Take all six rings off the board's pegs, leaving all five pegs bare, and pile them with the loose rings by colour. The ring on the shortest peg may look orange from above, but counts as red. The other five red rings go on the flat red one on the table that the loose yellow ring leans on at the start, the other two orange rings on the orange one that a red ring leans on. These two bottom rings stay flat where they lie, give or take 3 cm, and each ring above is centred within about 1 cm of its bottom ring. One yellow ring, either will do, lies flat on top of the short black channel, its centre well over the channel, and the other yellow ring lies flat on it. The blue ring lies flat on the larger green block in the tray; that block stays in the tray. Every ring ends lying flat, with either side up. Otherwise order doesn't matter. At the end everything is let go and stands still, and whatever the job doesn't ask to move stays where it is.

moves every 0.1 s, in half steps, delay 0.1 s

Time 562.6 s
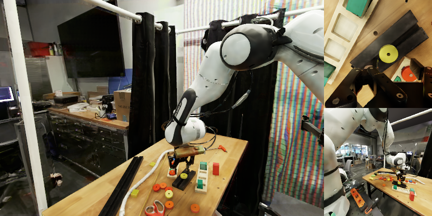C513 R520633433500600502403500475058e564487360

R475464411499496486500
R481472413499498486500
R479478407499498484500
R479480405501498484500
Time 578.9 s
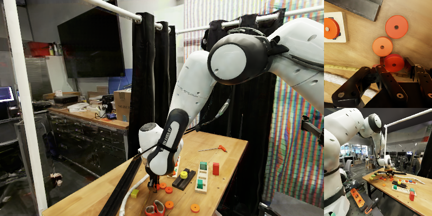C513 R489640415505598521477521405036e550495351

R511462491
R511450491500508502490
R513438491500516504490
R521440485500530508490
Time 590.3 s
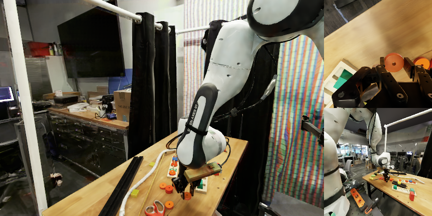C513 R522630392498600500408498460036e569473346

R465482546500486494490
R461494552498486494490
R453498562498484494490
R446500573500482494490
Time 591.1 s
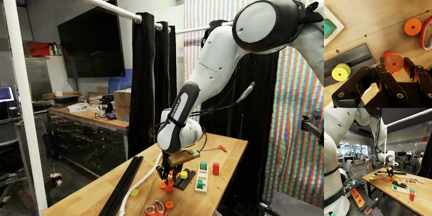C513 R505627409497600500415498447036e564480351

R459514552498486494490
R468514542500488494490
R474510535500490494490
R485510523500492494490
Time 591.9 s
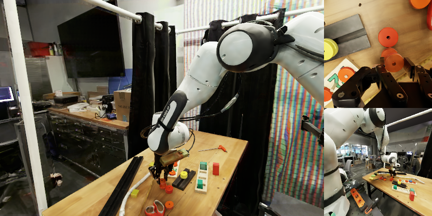C513 R496634418498600500419498441036e559490357

R504506508500496494490
R504502508
R504496508
R504490506
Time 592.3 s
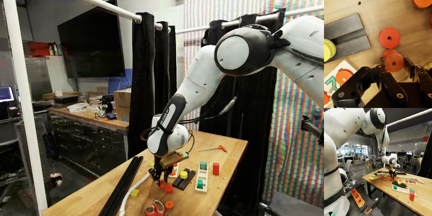C513 R496636418499600500420499440036e558492358

R504488506
R504486506
R506488502
R504490500
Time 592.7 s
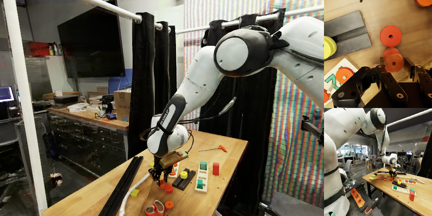C513 R496636419499600500421500439036e557492358

R504492498
R502492496
R502494496
R502494496
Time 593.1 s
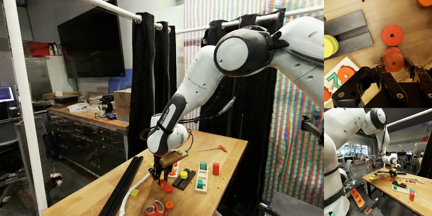C513 R496636419501600500421500439036e558492358

R502494496
R502496496
R502496496
R504498496
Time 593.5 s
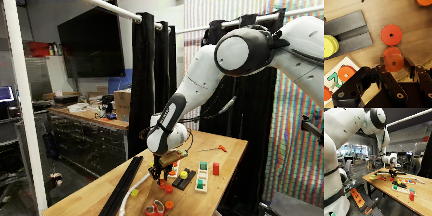C513 R496635419501600500420500439036e558492358

R504500496
R504500496
R504500496
hold
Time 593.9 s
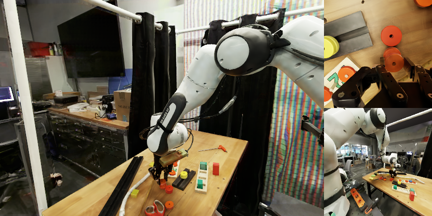C513 R496635419501600500420500440036e558491358

hold
hold
hold
hold
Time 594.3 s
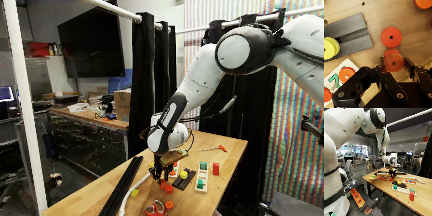C513 R497635419501600500420500440036e558491358

R496508504
R494514504
R494518504
R494524504
R494524504
R494526506
R492524508
R492522508
R491520510502500502522
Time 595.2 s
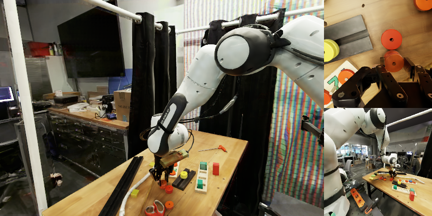C513 R497636418501600499420501439036e558491358

R489518509502500502522
R489518509502500502522
R489518509502500502514
R494496506502496502505
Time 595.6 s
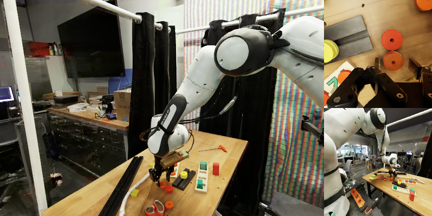C513 R497637418501600499420501439055e558492358

R500474500502492502500
R503458490500476502500
R507448482500462500500
R512446469498452500500
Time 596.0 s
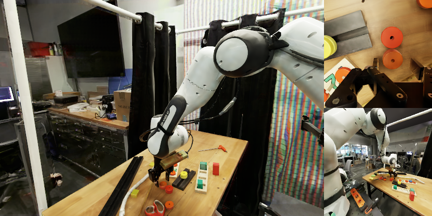C513 R496636419500600501424501435058e558492358

R520450457498448500500
R527458447496446498500
R531464446496444498500
R531470444498444498500
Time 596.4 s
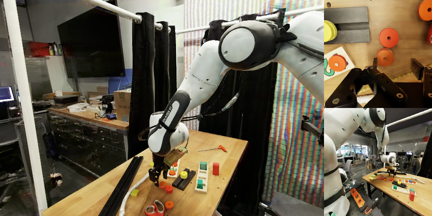C513 R495632415500600501442501418058e560488357

R531472444498442500500
R533474442500442500500
R533476442500444500500
R535478442500444500500
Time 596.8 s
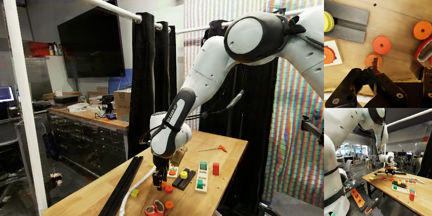C513 R497631407500600500467500406058e563485356

R533478444500444500500
R533478446500442500500
R533480446500442500500
R533482446500444502500
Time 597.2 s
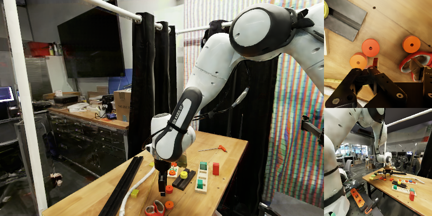C513 R499632400501600500494500400058e565482355

R533484446500444502500
R533492454500446500500
R530498462500452500500
R527498473500464500500
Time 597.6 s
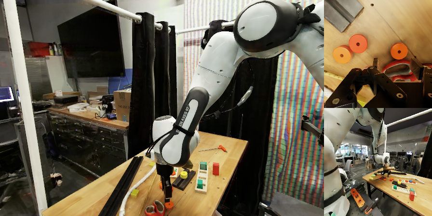C513 R501633393500600500520500402058e566481355

R523502483500476500500
R519504491500486500500
R514506495500492500500
R512510499500494502500
